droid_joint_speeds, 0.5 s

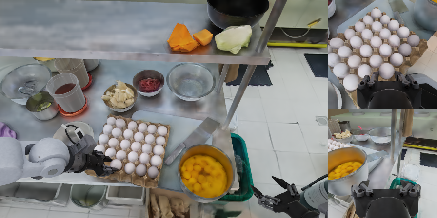R joints -152 48 114 121 66 -21 -46, 298 -444 146, 76 34 -56, 38 -92 -3, 89. L joints 87 48 -51 -137 -120 24 -7, 343 90 97, 27 -37 -89, -80 -60 0, 43. Camera 58 -122 882, 58 4 -81, 6 -100 0

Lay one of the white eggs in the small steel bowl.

[0.00, 0.00, 0.00, 0.00, 0.00, 0.00, 0.00, 0.00, -0.69, -0.30, 0.71, 0.12, 0.57, 0.12, 0.59, 0.64]
